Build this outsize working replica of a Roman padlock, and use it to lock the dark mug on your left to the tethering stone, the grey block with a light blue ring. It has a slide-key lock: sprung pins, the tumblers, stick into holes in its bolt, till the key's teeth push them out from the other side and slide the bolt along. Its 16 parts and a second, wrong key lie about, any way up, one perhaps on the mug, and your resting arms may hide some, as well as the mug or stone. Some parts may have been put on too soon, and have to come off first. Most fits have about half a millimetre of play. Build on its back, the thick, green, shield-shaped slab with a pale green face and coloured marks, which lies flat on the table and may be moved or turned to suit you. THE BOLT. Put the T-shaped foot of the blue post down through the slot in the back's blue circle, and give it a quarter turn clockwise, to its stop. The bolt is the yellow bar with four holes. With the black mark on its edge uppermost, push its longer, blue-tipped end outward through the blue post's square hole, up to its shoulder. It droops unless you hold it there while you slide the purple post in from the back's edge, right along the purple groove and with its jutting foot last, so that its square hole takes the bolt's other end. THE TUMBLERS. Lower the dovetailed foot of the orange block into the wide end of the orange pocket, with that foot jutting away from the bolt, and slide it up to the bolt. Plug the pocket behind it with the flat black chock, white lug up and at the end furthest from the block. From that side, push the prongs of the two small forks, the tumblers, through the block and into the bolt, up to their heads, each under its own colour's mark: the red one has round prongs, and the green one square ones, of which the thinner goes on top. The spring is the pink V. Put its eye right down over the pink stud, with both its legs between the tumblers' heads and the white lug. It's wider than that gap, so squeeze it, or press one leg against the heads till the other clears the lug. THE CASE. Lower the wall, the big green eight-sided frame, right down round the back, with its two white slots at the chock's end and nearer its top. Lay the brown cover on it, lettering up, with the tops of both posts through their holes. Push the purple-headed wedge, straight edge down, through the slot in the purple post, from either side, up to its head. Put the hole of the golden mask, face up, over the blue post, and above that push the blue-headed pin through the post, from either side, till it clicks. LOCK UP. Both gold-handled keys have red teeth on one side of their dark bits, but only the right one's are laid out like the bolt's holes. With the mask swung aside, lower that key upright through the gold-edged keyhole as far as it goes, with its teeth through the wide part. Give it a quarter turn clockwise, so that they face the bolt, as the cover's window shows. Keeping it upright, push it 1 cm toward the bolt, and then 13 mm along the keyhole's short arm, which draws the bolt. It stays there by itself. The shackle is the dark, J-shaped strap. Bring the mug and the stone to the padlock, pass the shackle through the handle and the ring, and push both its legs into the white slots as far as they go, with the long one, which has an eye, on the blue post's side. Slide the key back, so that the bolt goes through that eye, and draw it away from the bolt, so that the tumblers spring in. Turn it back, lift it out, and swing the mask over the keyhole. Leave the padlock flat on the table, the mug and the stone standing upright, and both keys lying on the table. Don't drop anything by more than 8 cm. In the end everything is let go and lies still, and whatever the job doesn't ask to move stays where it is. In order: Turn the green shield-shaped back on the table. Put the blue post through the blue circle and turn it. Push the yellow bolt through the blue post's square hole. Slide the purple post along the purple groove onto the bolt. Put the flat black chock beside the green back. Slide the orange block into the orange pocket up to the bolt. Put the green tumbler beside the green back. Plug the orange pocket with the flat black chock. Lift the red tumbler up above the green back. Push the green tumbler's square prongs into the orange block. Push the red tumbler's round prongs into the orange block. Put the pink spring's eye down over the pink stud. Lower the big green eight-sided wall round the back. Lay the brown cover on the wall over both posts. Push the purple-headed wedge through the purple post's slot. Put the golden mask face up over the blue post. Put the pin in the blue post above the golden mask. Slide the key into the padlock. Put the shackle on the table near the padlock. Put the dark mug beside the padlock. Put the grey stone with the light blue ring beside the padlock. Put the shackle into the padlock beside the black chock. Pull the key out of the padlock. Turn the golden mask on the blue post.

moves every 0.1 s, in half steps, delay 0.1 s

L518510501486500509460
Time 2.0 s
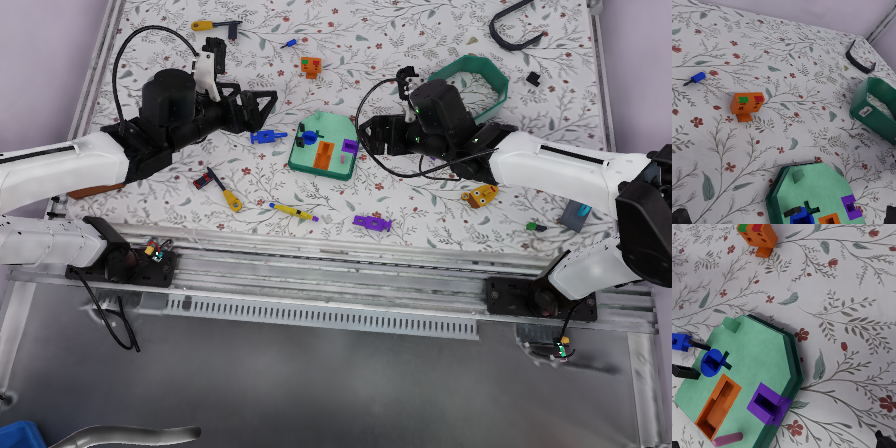C571 R519689365449567554586540531093 L462674375561539569578457454093

L538520504475500516460
L554524503463500524468
L560518502461498526493
L548520493460496530500
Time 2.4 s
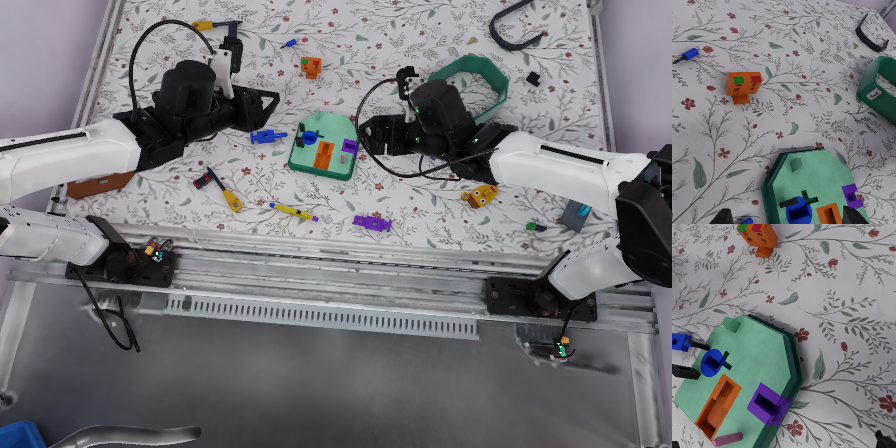C571 R519689365449567554586540531093 L469677375559553561581459458049

L537528486458494535500
L527534476456492541500
L522532469458492543500
L514530461461490544500
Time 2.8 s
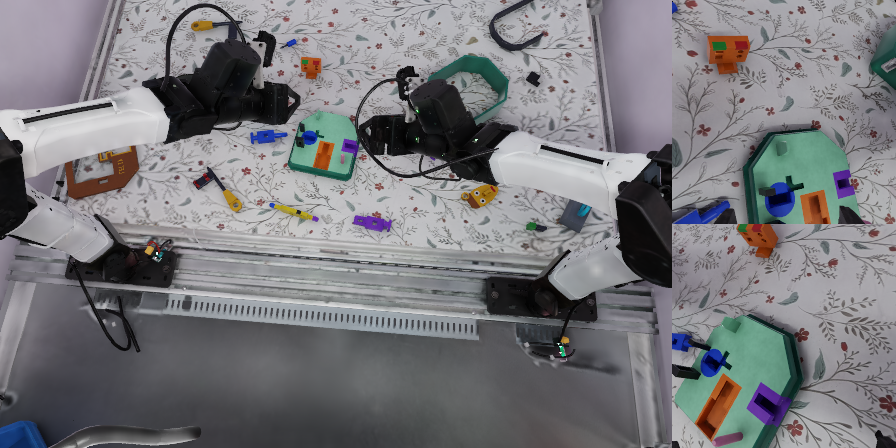C571 R519689365449567554586540531093 L477681374548572549587465466049

L505526458463490546500
L497522454465490550500
L491520450467490552500
L483518449469490552500
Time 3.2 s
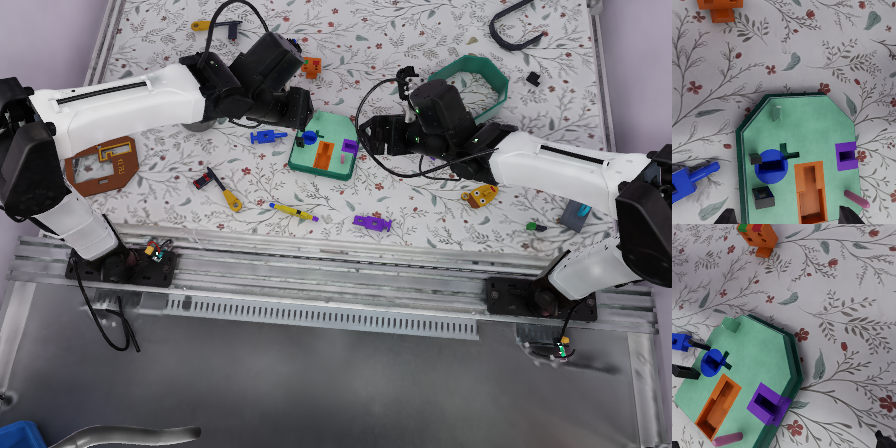C571 R519689365449567554586540531093 L481683369532587537593478472049

L475518451473490550500
L472512462480492539500
L471514476488492529500
L473512486493494520500
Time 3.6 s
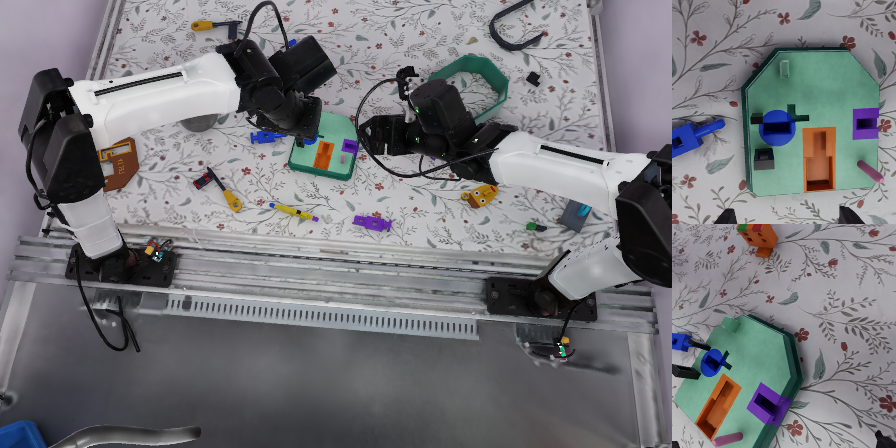C571 R519689365449567554586540531093 L481686363515595527597492476049

L484512495497494514500
L492512500499496512500
L496512502501498510500
L498510502500498508500
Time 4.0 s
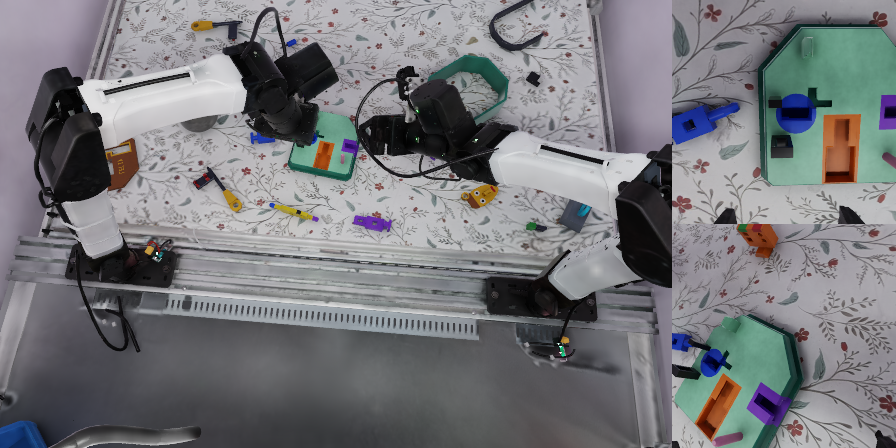C571 R519689365449567554586540531093 L479690362509597524597496477049

L500502502502498506500
L500498502502498506500
L500496502
L500496502
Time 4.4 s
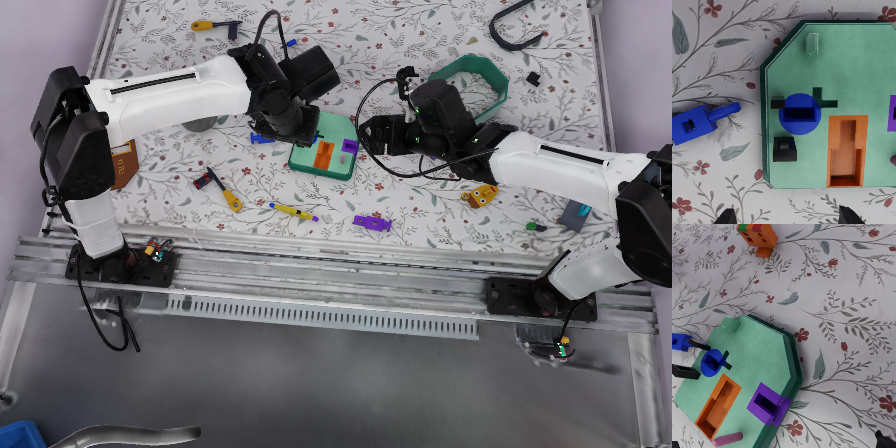C571 R519689365449567554586540531093 L479691362508597524597497477049

L500494502
L500492502
L500492502
L498496500
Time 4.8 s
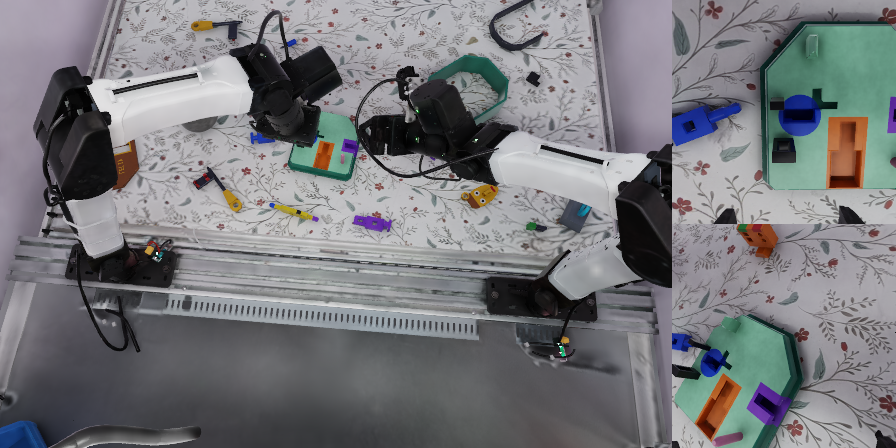C571 R519689365449567554586540531093 L479690362507597525597498478049

hold
hold
hold
hold
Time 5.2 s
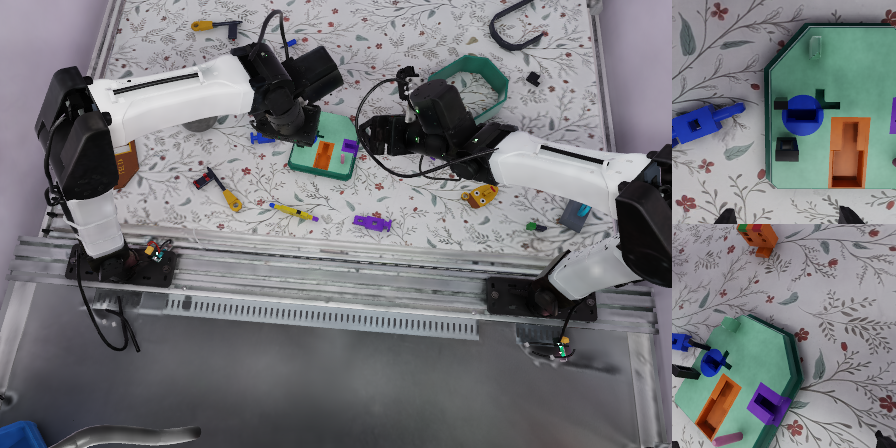C571 R519689365449567554586540531093 L478690362506597525598500478049

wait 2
L502514506
L501526512
L503540516
L503548518
L501552514
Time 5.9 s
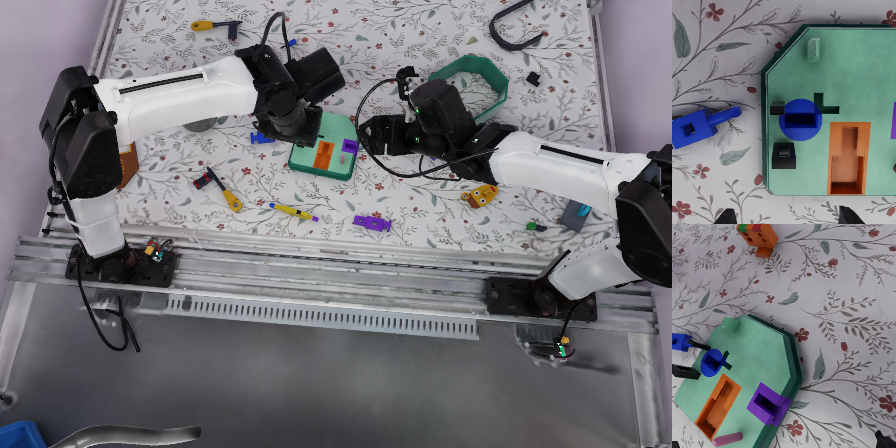C571 R519689365449567554586540531093 L480693363506597525598500478049

L499552514
L497546514
L497540516
L495536514
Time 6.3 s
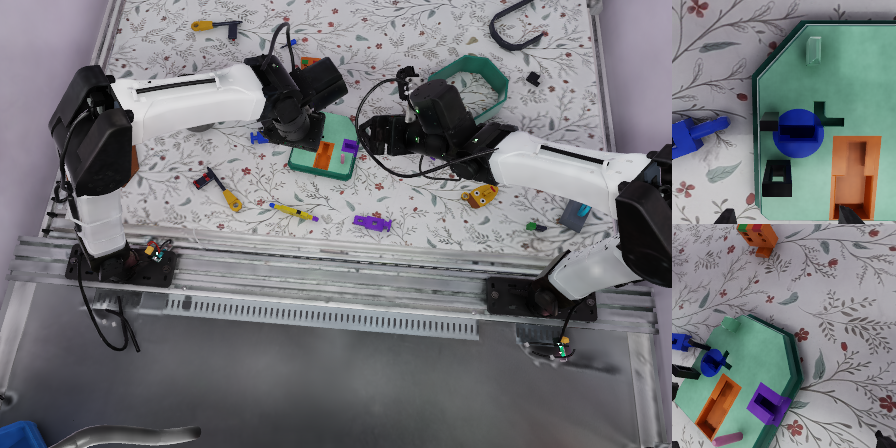C571 R519689365449567554586540531093 L480699364506597525598500478049

L495528512
L493528510
L491530511
L491532511
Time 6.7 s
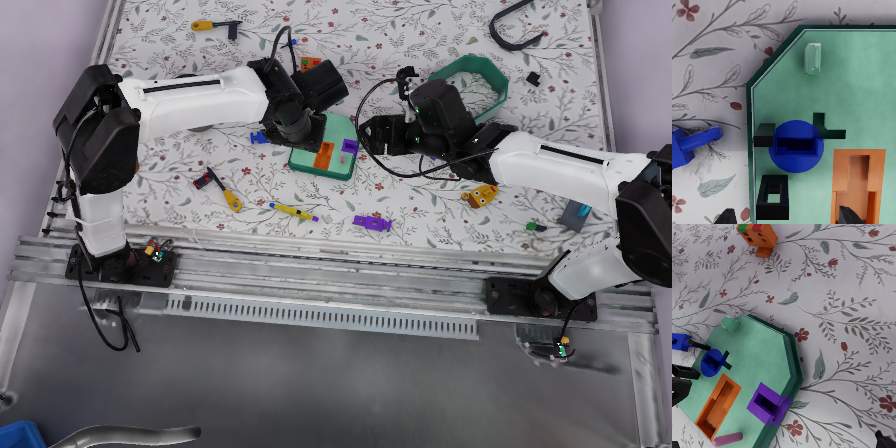C571 R519689365449567554586540531093 L481701365507596526598499478049

L489534511
L490528509
L490520507
L490516507
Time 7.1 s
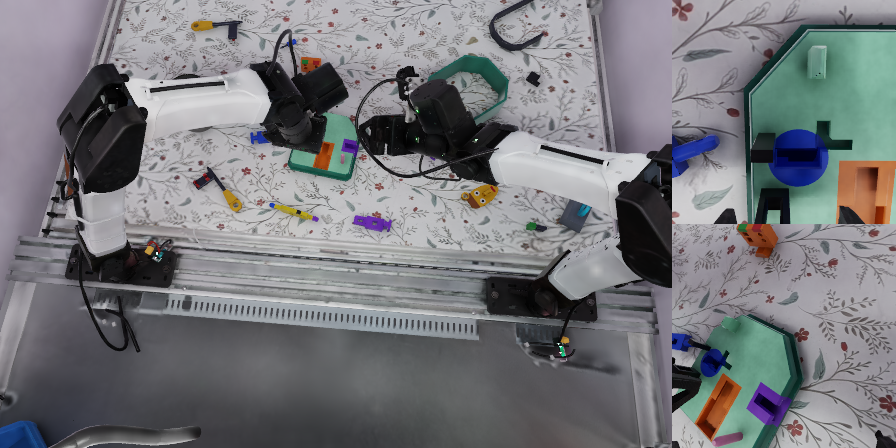C571 R519689365449567554586540531093 L481703365506596526598499478049

L488514505
L488514505
L488514505
L488512505
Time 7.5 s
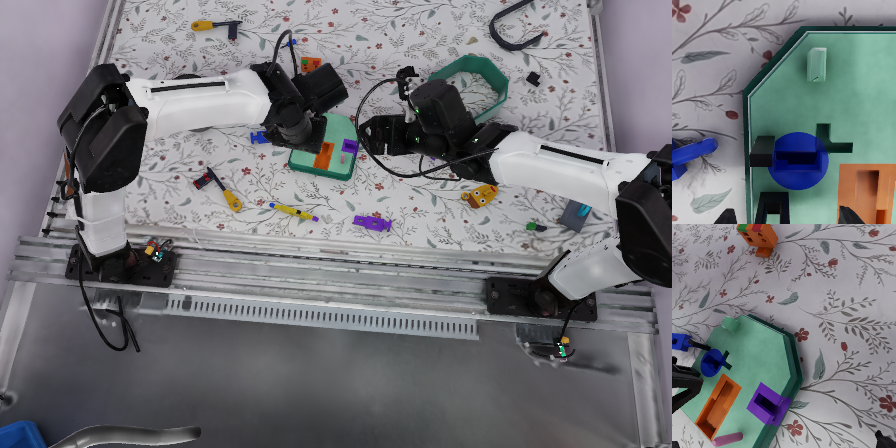C571 R519689365449567554586540531093 L480704366506596526598500478049

L494506502
hold
hold
L504498498
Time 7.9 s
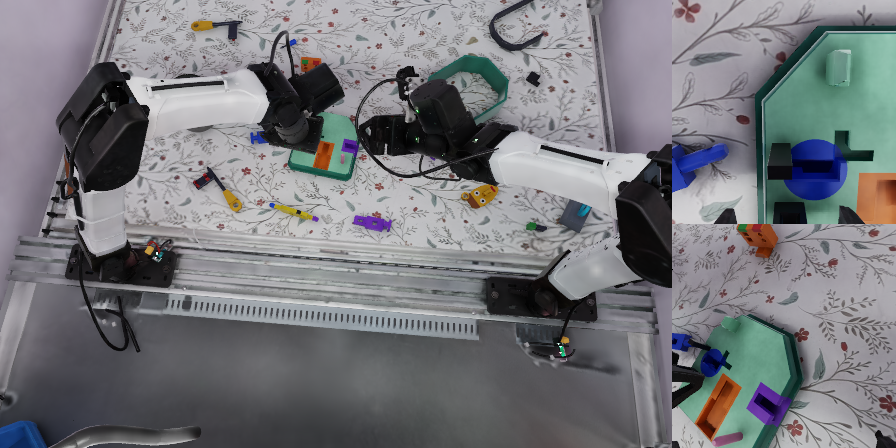C571 R519689365449567554586540531093 L479705366506597526597500478049

L502498498
L502498496
L502498496
hold
L502498498500498500460
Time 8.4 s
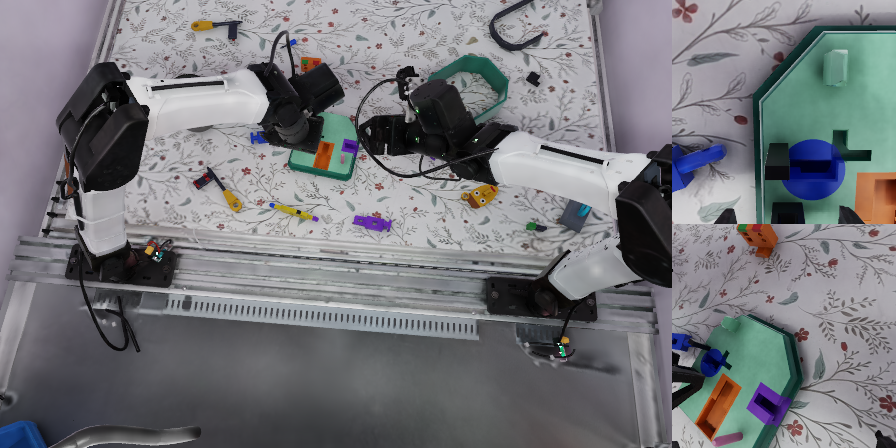C571 R519689364449567554586540531093 L480705366506597525597500477049

L502498498500498500460
L500498498500498500465
L502498498500498500484
L500498500500498500484
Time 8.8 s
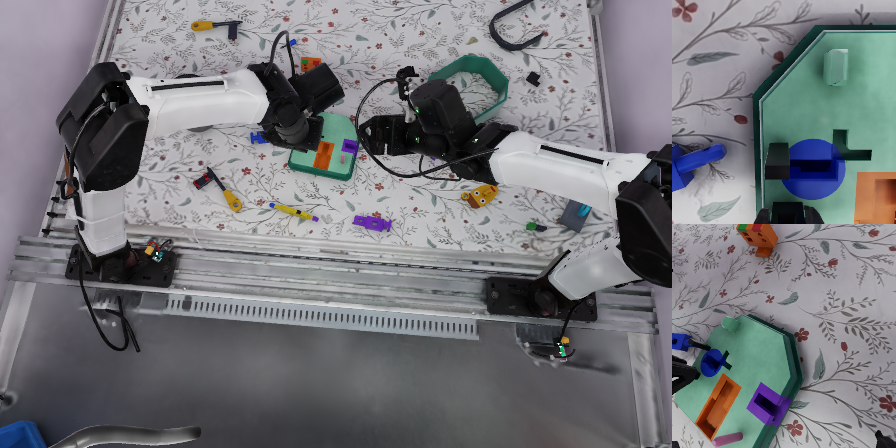C571 R519689364449567554586540531093 L479705366506597525597500478016

L500498500500498500484
hold
R485492479508498492500 L500484500
R467486458515494481500 L500470500
R456476436524492473500 L502456500500506500490
R456462428530492468500 L506440504500514500490
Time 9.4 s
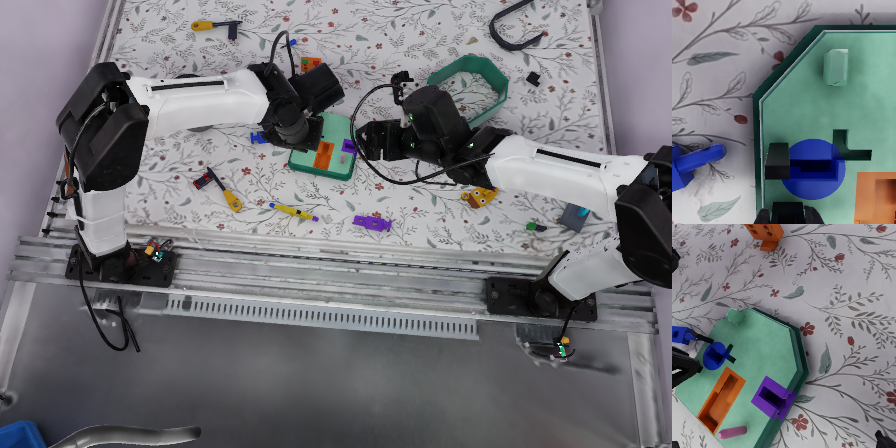C571 R515690358451568554587534536093 L479705366505597524598501478016

R473454456531498474500 L508438506500516500490
R482434463537500478500 L518440507500528498490
R484424463541502480500 L529442514502538494490
R486428467537502482500 L535446520505538490490
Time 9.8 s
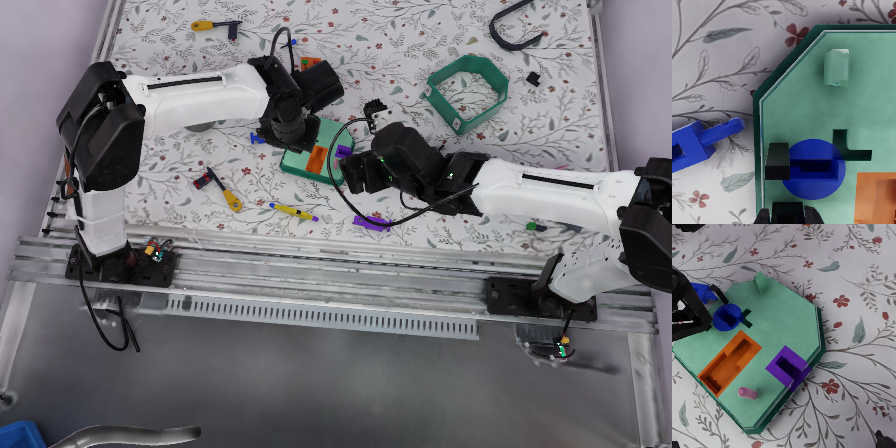C571 R510688348457568560588517544093 L476702363500598519595506469016

R484424459537498482500 L540448526505544486490
R492426466537502484500 L542450526505546486490
R499436478531504488500 L540450528507540484490
R501444490524504493500 L544452527505544484490
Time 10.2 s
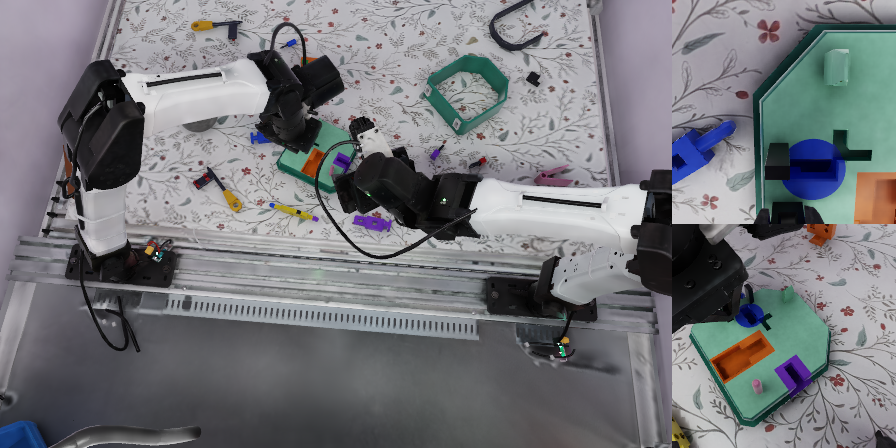C571 R506682339460563567587503549093 L477701363501599516588507453016

R506454508516506497500 L545452523505550484490
R507458514512506499500 L550452525503556482490
R503458512510504501500 L549454523503560482490
R501458510510504503500 L547454521503562480490
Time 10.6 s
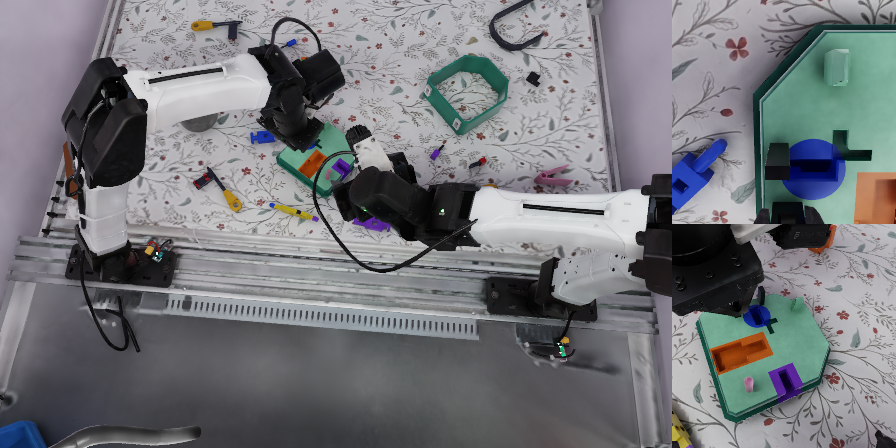C571 R507681339462562569587499549093 L479701364504599512576505435016

R498462508508504506500 L547454519503564480490
R500476506506502504500 L547454517503564478490
R502494504 L549452517503566478490
R502504502 L551452515503566476490
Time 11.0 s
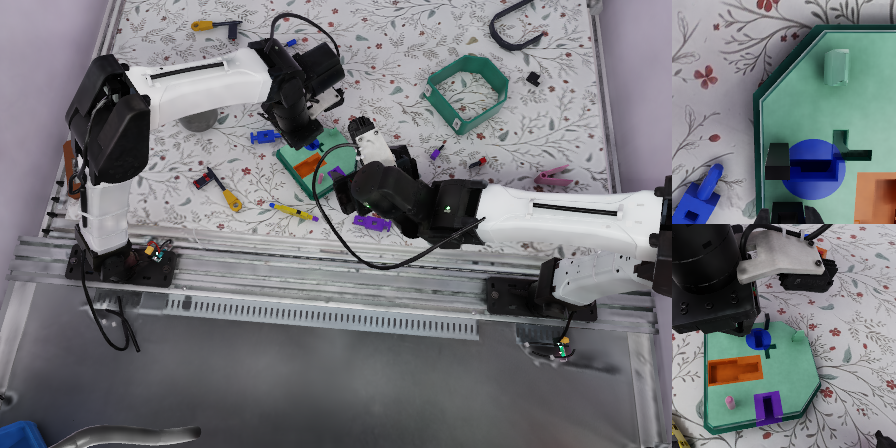C571 R507676340462558572588499547093 L480701365507599508556503417016

R500506498 L551452515503566476490
R498506498 L549454513502564474490
R498506498 L549454511502564474490
R500506500 L547456509502558474490
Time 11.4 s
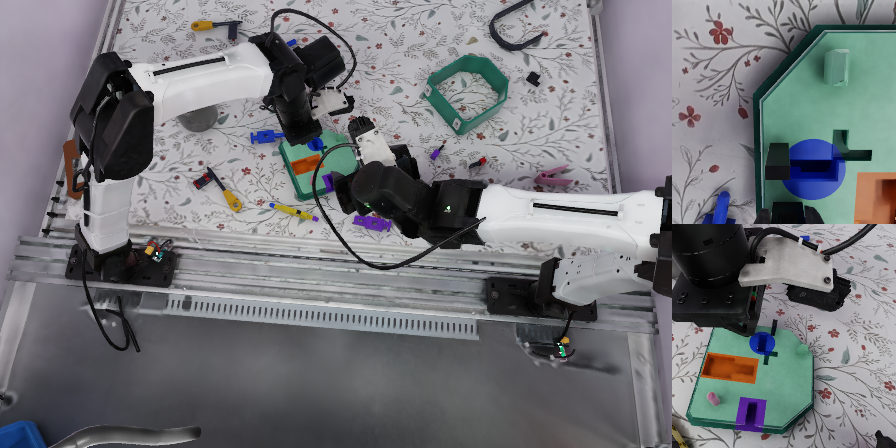C571 R507676340462558572588499547093 L482701366511599505532501405016

R500506498 L547456511502554472490
R500506498 L547456509502546472490
R500506498 L545456509500542472490
R500506500 L547456509502534472490
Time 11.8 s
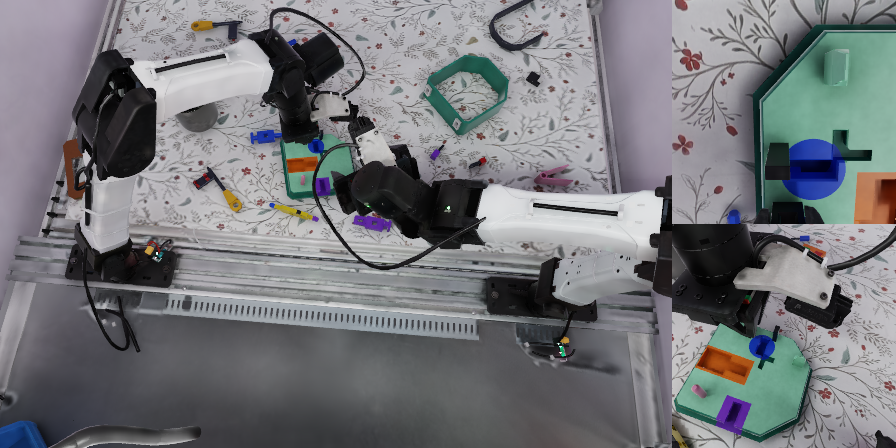C571 R507676340462558572588499547093 L483702366513599502513500401016

R500506500 L547456509502530472490
R500506498 L545460509502526474490
R500504498 L545464507500522474490
R498504498 L543470507500518474490
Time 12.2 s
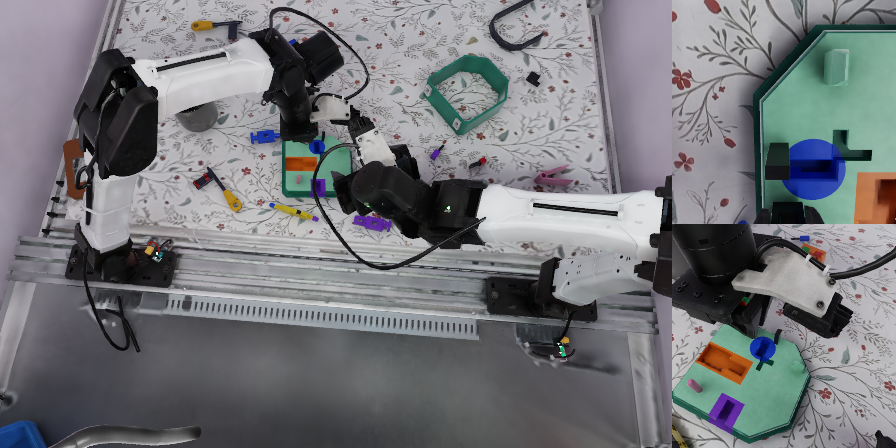C571 R507676340462558572588499547093 L484702366514599500502500400016

R500504500 L541472508500512474490
R500504500 L541474508500510474490
R500504500 L538474506499508476490
R498504498 L534476502497508478490
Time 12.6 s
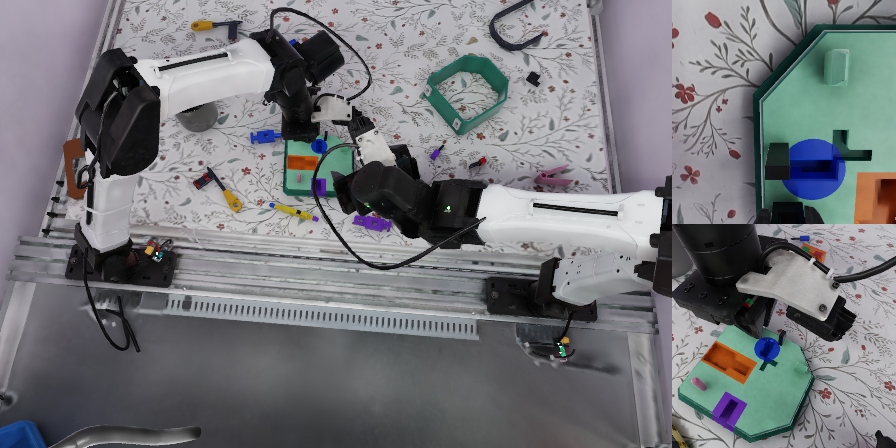C571 R507676340462558572588499547093 L485703368517599502500502400016

R498504498 L530476498495508480490
R500504498 L528474498497506480490
R500504500 L528472498497506480490
R500504500 L528472498497506480490
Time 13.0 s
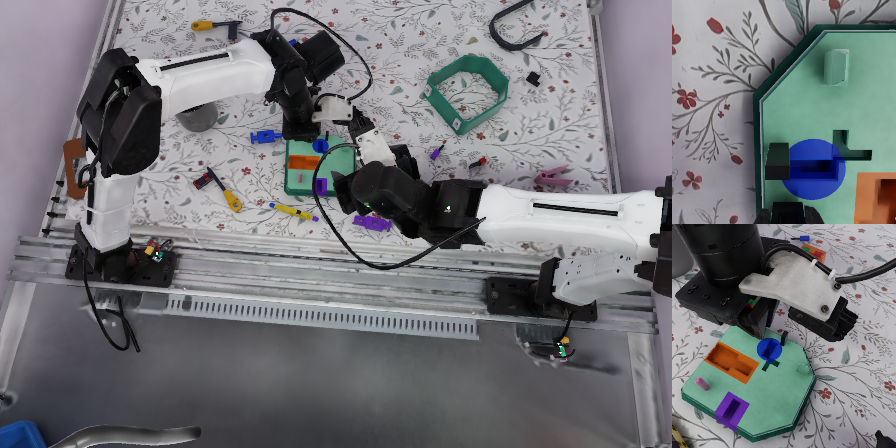C571 R507676340462558572588499547093 L486703368517599501499501400016

R500504498 L526472498497506482490
R500504498 L522474499497504484490
R500504498 L518476499499502488490
L514476499499502490490
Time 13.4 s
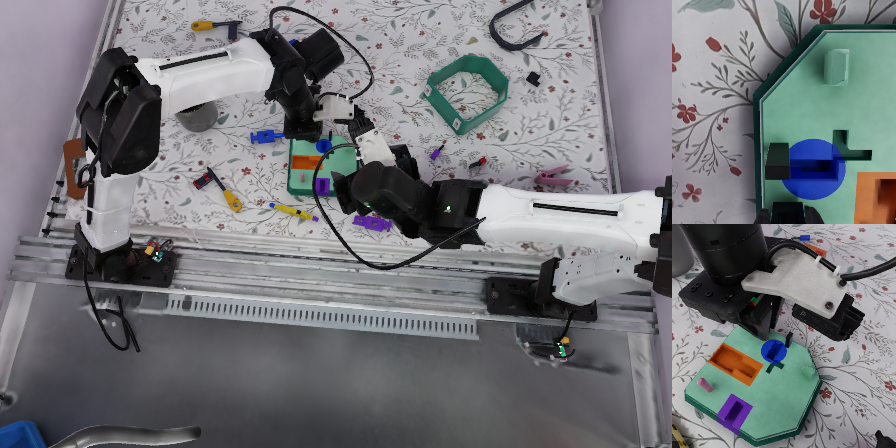C571 R507676340462558572588499548093 L487703367522598498497499400016

L510478501502500492490
L508480502502500494490
L506480504
L504480506
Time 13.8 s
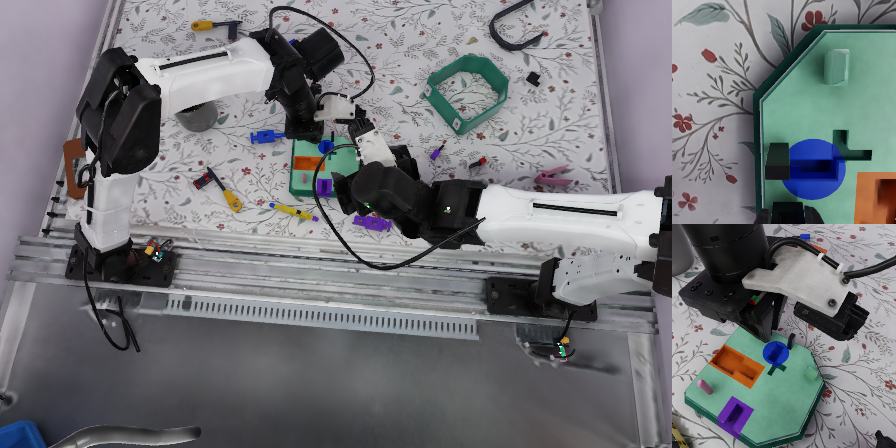C571 R507676340462558572588499548093 L488702367524597497497498400016

L504482506
L504482504
L502486504
L500492502
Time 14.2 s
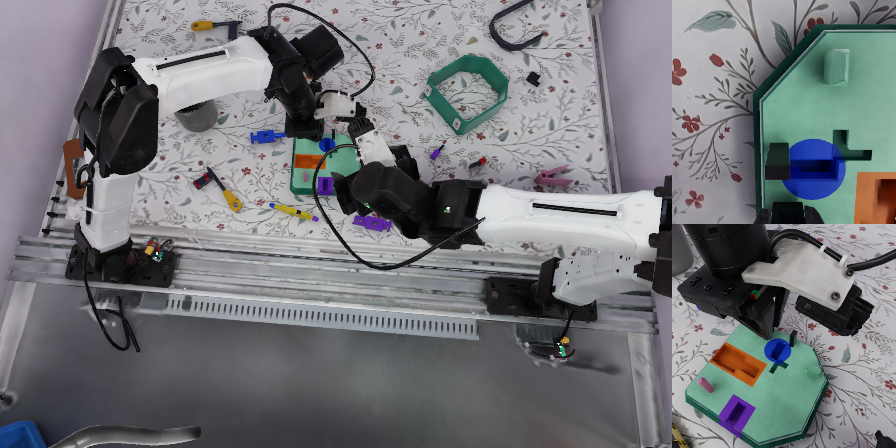C571 R507676340462558572588499548093 L489700367525597498497499400016

hold
L498504498
L498506498
L498506498
L498506500
L498508500500498500490
L498510500
L498514500
L498518500
L498520500
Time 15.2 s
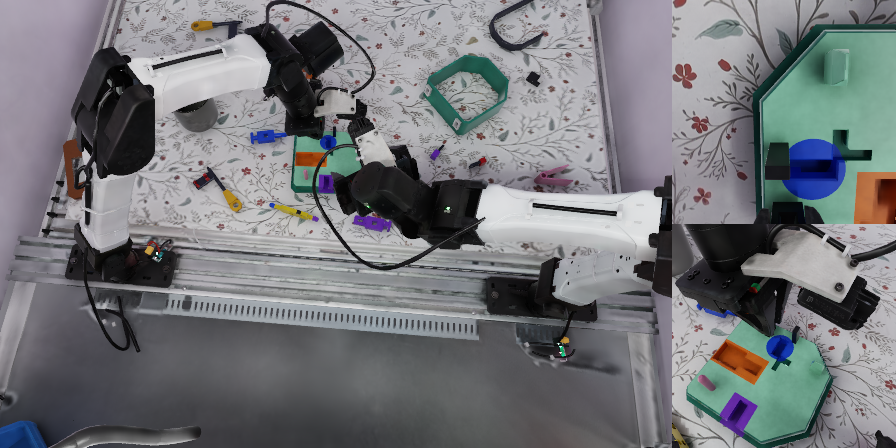C571 R507676340462558572588499548093 L489699368526596499497500400016

L498524500
L496528498
L494530496
L492532494
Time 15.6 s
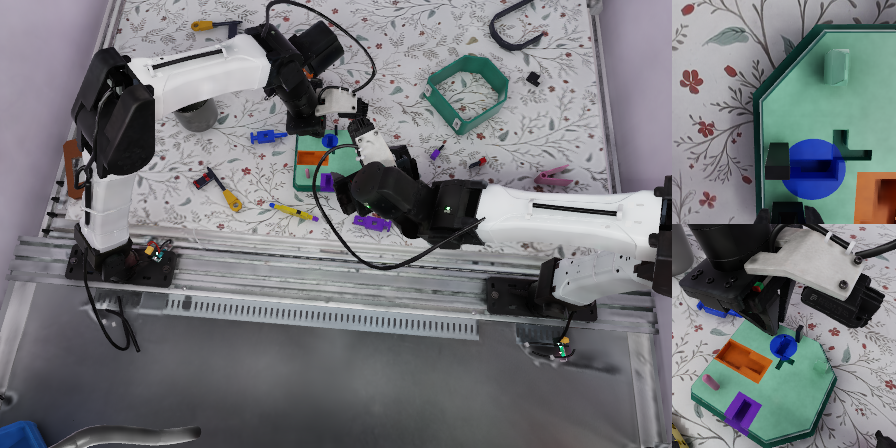C571 R507676340462558572588499548093 L490699368528596500497501400016

L492532494
L492532494
L492532494
L492534494
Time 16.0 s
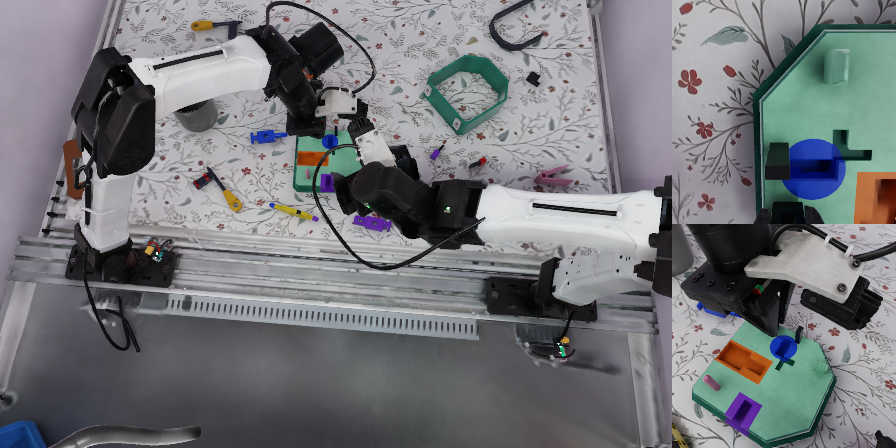C571 R507676340462558572588499548093 L490700368528596500497501400016

L492536494
L492536494
L494536494
L495538490498500504490
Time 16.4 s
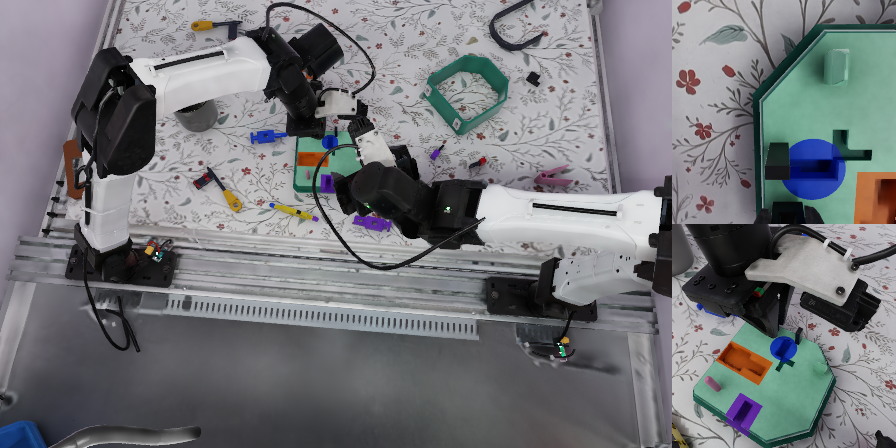C571 R507676340462558572588499548093 L490701368528596501497502400016

L493536490
L493536490496500506490
L495532490496500506490
L495532490
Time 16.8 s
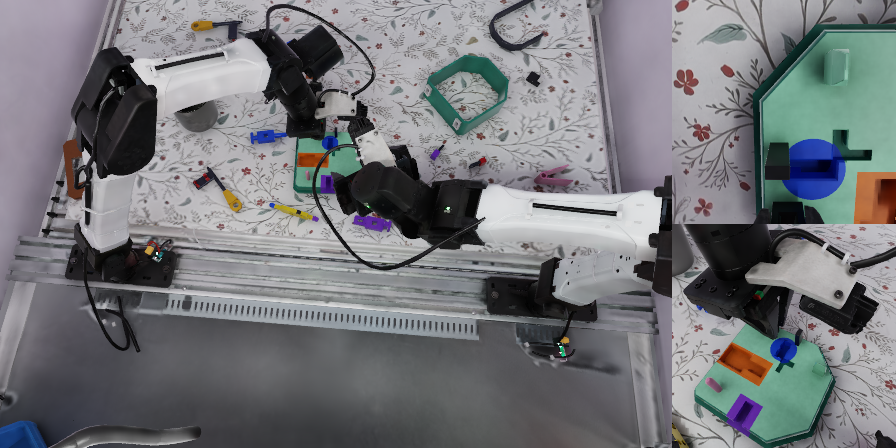C571 R507676340462558572588499548093 L490701368528596501497502400016

L495532490
L496532492
L494530492
L494530494
L494526496
L496522498
L498514500
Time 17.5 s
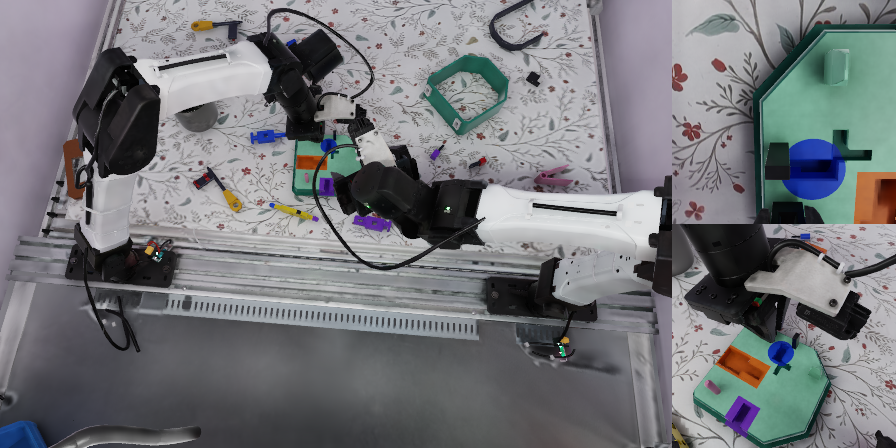C571 R507676340462558572588499548093 L489704368526596499497500400016

L498506500
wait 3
L500500500
L500500500500500500530
L500500500500500500530
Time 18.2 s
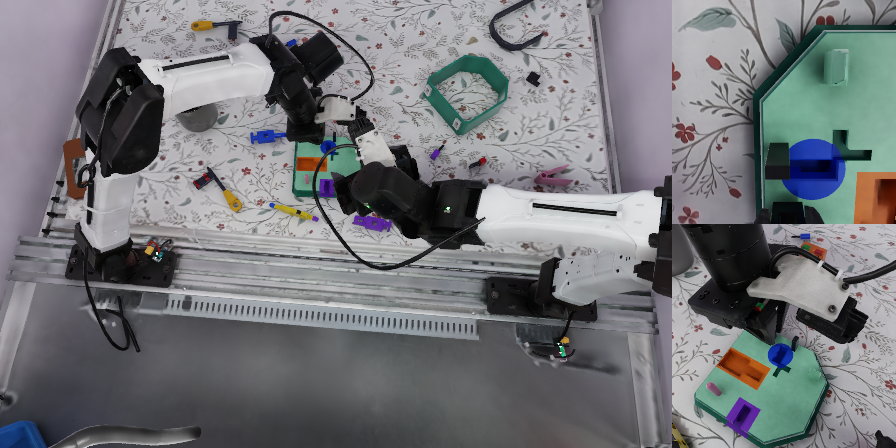C571 R507676340462558572588499548093 L489705368526597499497500400018

L500500500500500500527
L494502500
L492502500
L492502500
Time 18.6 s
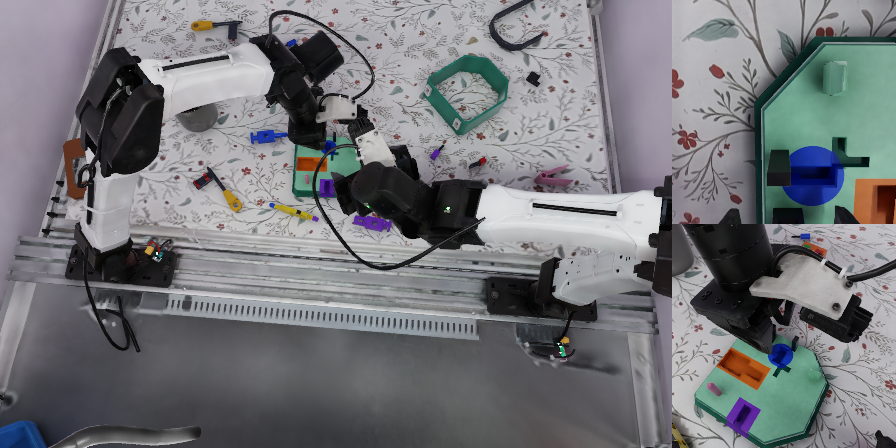C571 R507676340462558572588499548093 L490705368528596499498499400045

L492502500
L492502500
L492502500
L492502500
L494502500
L494502500
L496500502
hold
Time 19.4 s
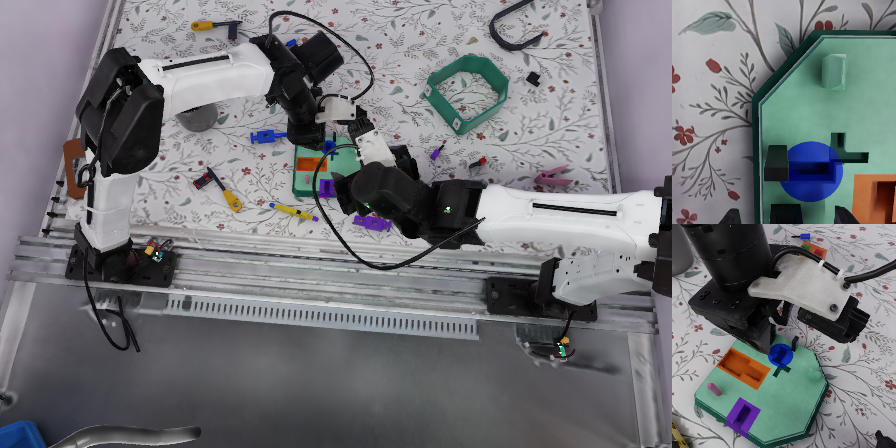C571 R507676340462558572588499548093 L490705368527596499498499400045

hold
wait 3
L498486502
L496474504
L484454507500498502512
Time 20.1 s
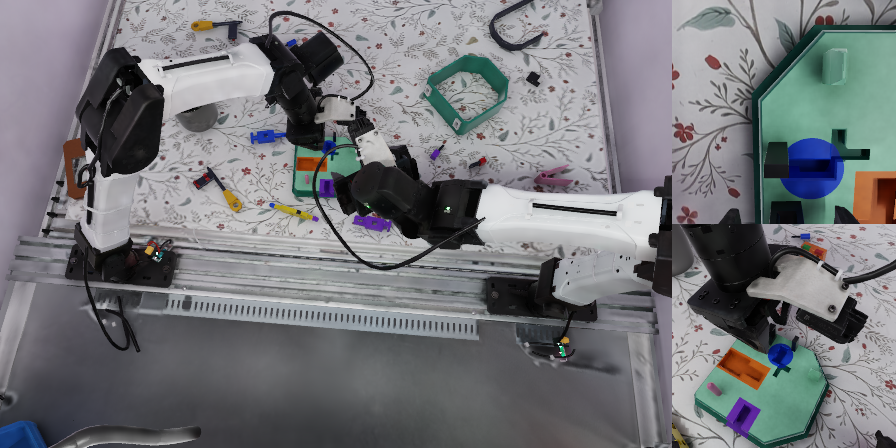C571 R507676340462558572588499548093 L489705367525597498497499400045

L479434509502498502512
L451434513502494508508
L425440518503490512500
L413454521503488516500
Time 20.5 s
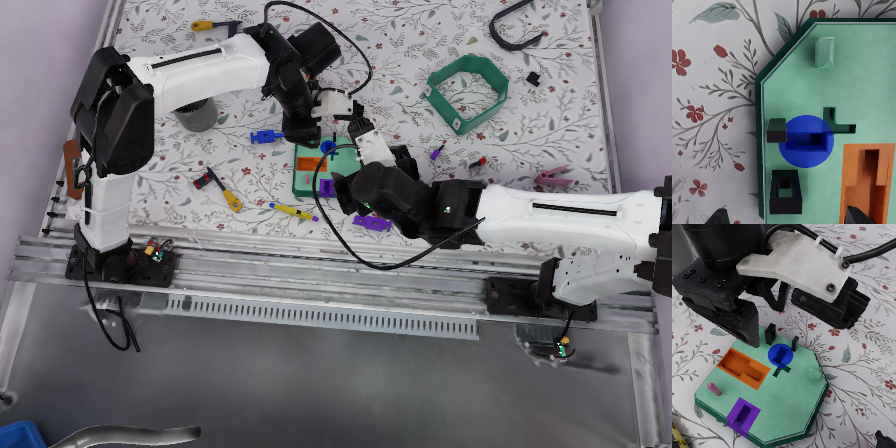C571 R507676340462558572588499548093 L485698368523597499498499400056

L405472518501486518500
L398486510499486522500
L396496504495486524500
L396502498495486524500
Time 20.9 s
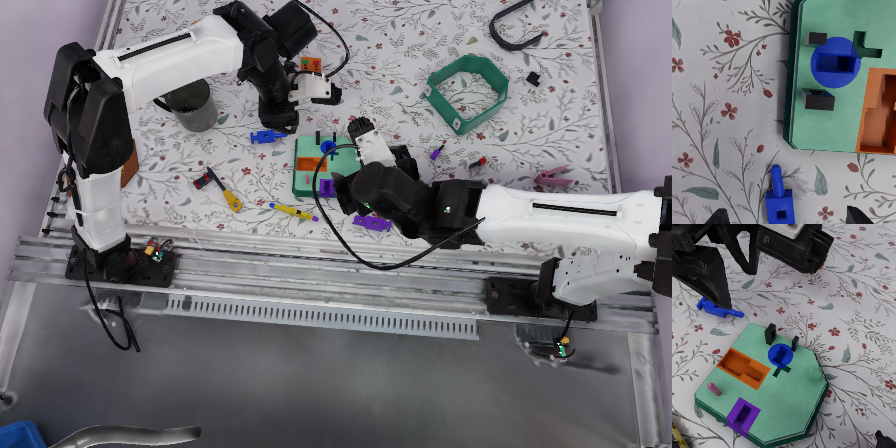C571 R507676340462558572588499548093 L472693372515599502506501400056

L404504498495488522500
L415508491495490520500
L429504492495492518500
L446506493497494514500
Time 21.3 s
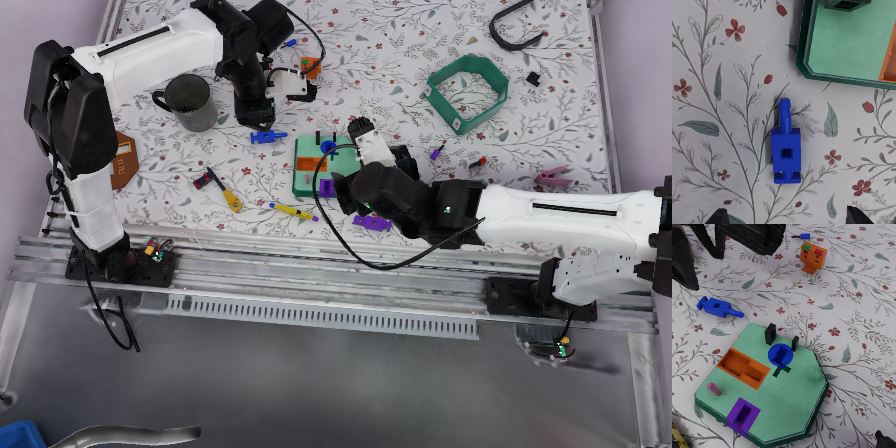C571 R507676340462558572588499548093 L460693373506600502511501401056

L457514493497496512500
L465520492496498508500
L471524492496498506500
L476524493498498504500
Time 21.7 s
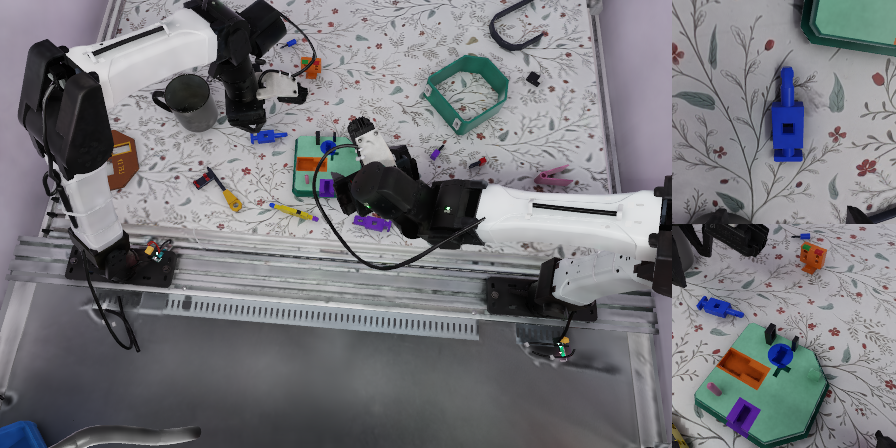C571 R507676340462558572588499548093 L456695372502600500512500401056

L482520499500496504500
L484518501
L486516505
L488514503
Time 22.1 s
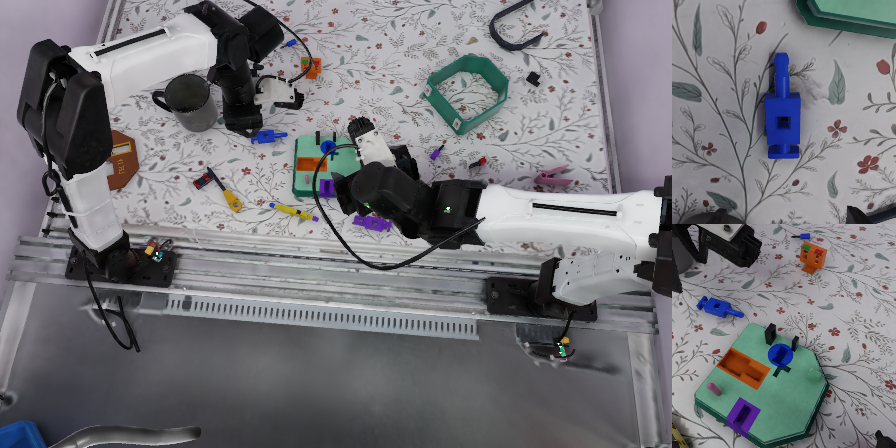C571 R507676340462558572588499548093 L455697371501600500512500401056

L490510503
L492506502
L492506500
L490506501
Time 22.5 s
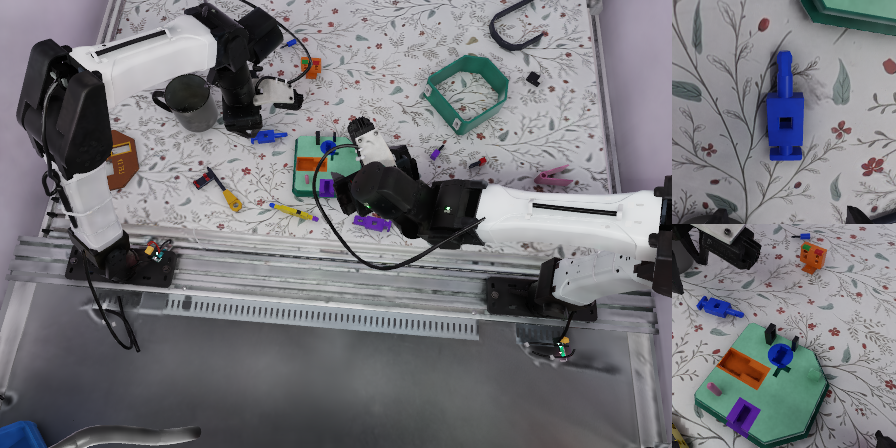C571 R507676340462558572588499548093 L455698372501600500512500401056

L490506499
L492504500
L496502500
hold
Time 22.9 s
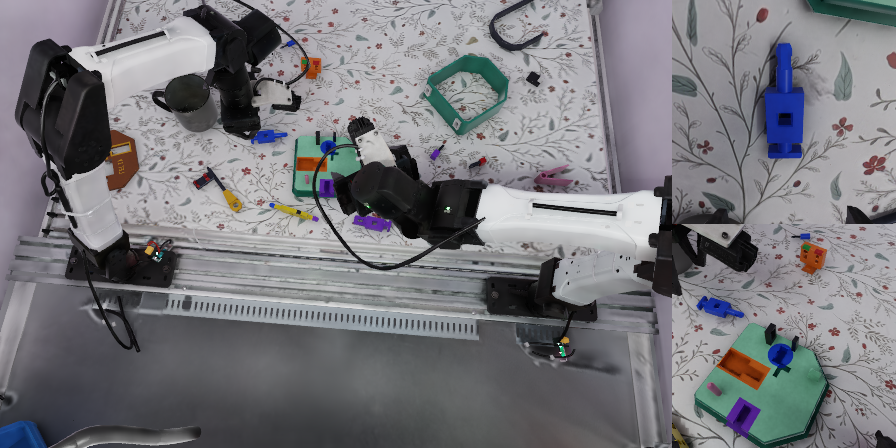C571 R507676340462558572588499548093 L454698372500600500513500401056

hold
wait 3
L498512500
L498526500
L498536500
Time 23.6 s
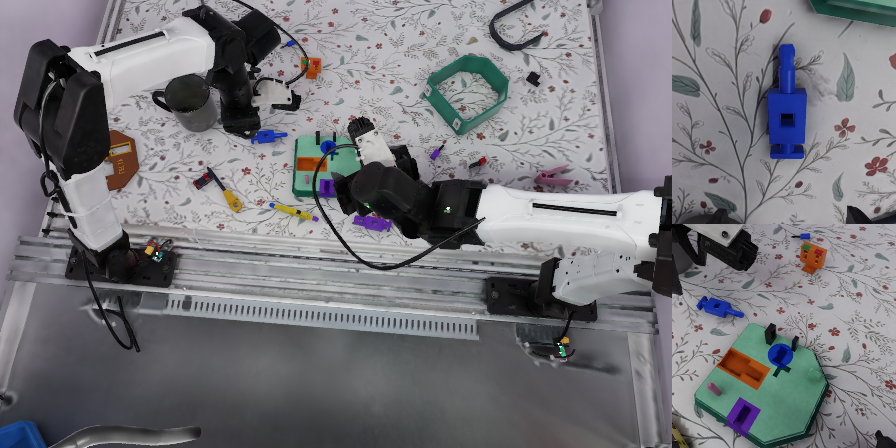C571 R507676340462558572588499548093 L453699371500600500513500401056

L500542502
L502542506
L504546506
L506546506
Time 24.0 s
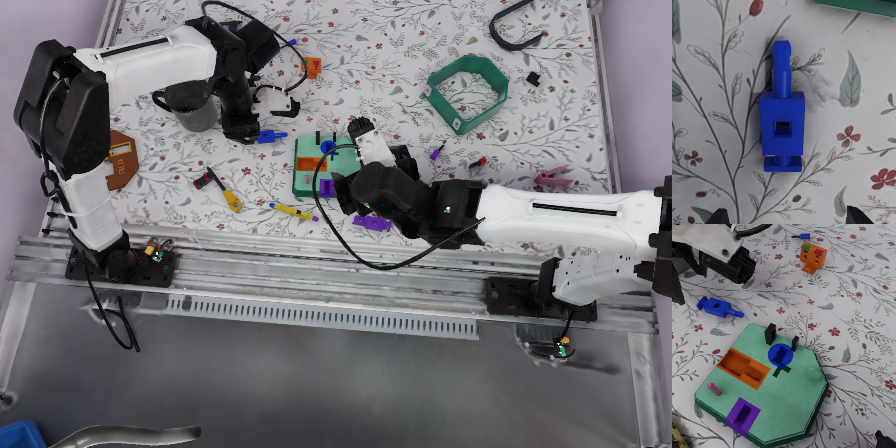C571 R507676340462558572588499548093 L453704371501600501513501401056

L506546504
L506544502
L504540500494500504500
L502540498494500504500
